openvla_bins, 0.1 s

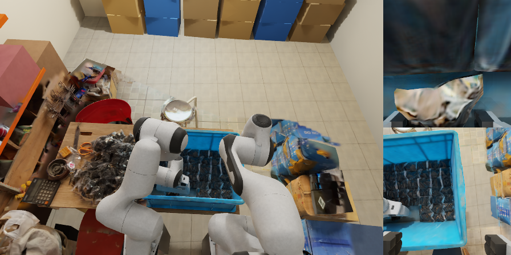R 229 125 994, -5 53 85, 99 16 -4, 78. L -117 413 1337, -11 88 47, 99 14 -1, 58. Camera 1382, 3 -53 -85

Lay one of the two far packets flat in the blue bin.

128 128 128 128 128 128 255 128 128 128 128 128 127 233
